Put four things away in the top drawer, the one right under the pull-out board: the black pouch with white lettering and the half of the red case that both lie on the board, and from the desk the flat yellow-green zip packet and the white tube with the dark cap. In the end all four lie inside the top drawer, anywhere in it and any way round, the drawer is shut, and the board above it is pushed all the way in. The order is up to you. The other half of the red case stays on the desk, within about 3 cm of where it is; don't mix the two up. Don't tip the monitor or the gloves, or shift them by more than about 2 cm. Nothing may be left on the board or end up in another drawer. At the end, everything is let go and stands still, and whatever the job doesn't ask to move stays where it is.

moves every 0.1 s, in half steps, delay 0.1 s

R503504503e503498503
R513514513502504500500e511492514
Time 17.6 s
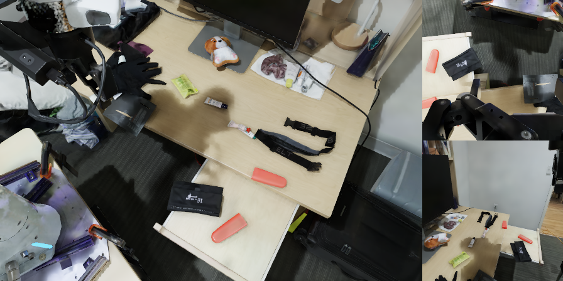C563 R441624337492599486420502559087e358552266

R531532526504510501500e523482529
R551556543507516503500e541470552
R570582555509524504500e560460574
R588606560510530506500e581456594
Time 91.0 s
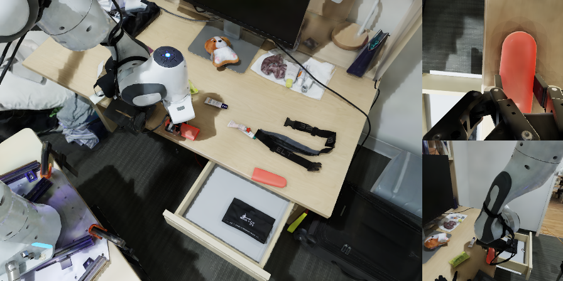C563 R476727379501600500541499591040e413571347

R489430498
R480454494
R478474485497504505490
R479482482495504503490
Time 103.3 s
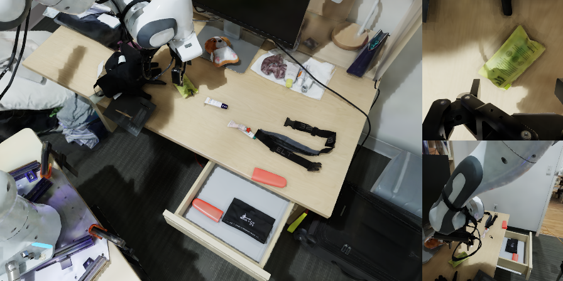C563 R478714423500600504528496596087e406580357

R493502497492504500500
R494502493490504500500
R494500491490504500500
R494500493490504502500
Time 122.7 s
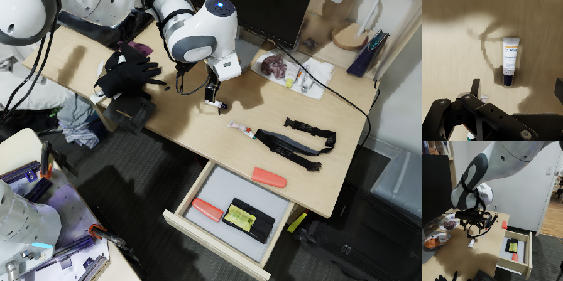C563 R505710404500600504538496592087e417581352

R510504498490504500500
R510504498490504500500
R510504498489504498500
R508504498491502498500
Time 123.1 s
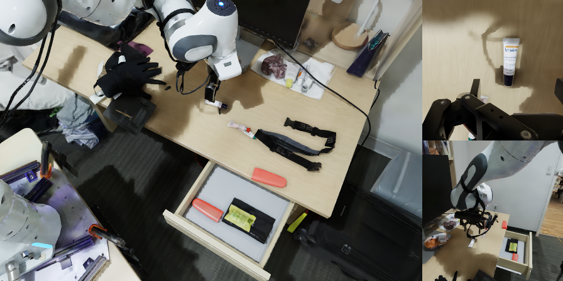C563 R506710403499600502539499592087e417582353

R504504501494500499500
hold
hold
hold
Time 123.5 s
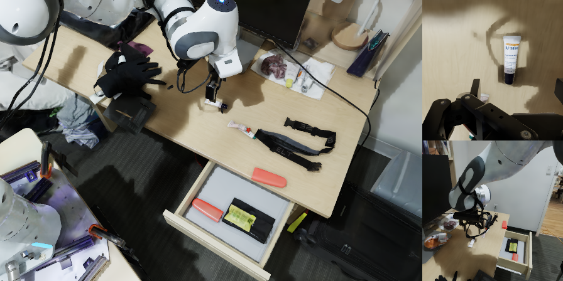C563 R506711404500600499539501592087e417584354

R499496496
R500496498
R498498499
R496498499
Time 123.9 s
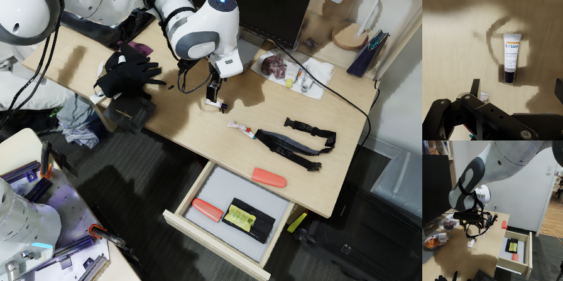C563 R507711403500600499540501592087e417584355

R496498499
R496498499
R494528501502502500462
R491558504502504500462
R491560506502506500466
R496582507504506499476
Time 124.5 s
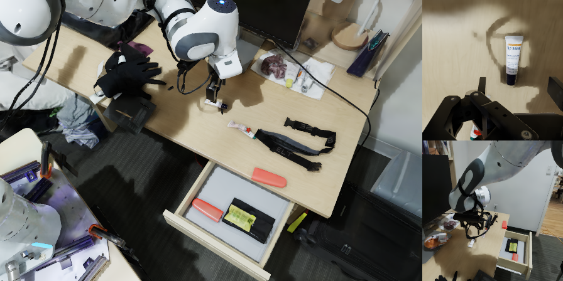C563 R505716403499600498540502592060e418587356

R502592510505506497485
R507578511505504497494
R511562512505504497500
R514546515506502499500
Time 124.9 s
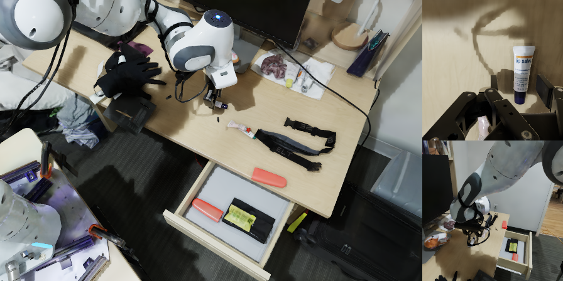C563 R503725402499600497541503591049e419591358

R514530517508502498500
R514522517508502498500
R512516516508502498500
R512514516508502498500
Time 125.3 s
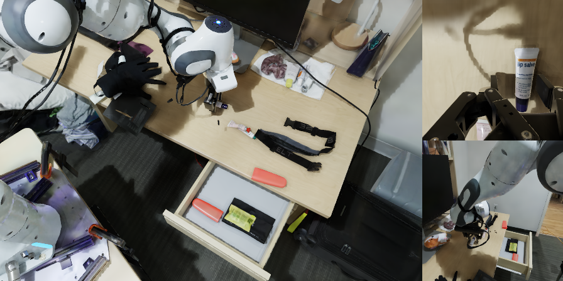C563 R504728402499600497541503591049e420593358

R509512514508502498460
R509512514508502498460
R509512512508502498460
R509512512508502498463
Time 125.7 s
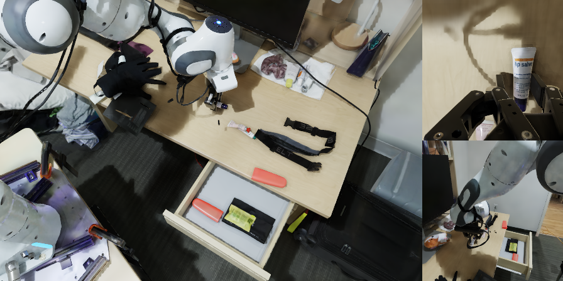C563 R504728403499600498542502591027e420594358

R509512510506500499473
R506508507504500499482
R503508503502500500485
R500508500500498500485
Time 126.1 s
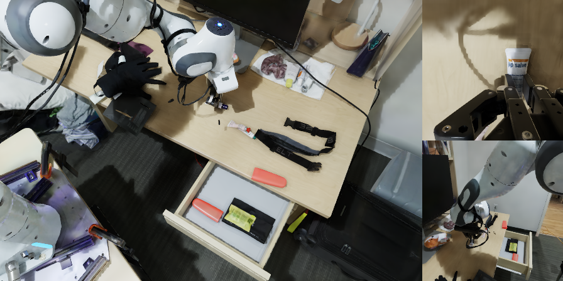C563 R505729404500600501543500591014e421594358

R498508500498498499485
R498508499
R498508499
R497506497
R497506497
R497458497
R497410497
R495412495
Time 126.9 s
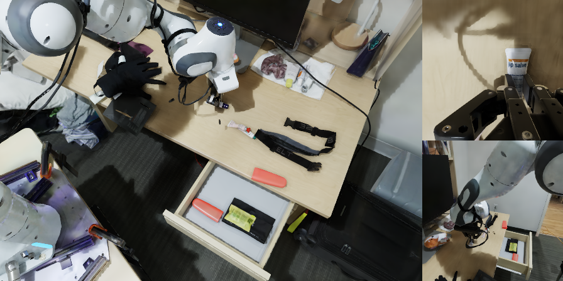C563 R506728405501600501542499591014e421594358

R490420492
R484442485
R482460477495502505490
R482468475495502505490
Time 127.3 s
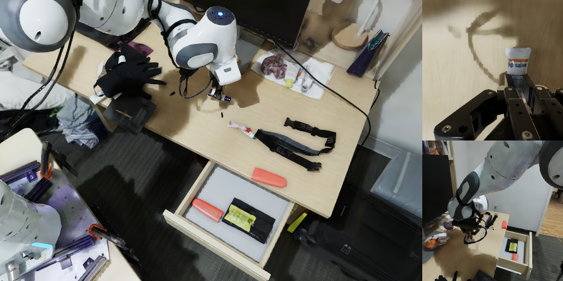C563 R507721406501600502541498591014e419591357

R485470481
R487476489
R491484496
R496494499
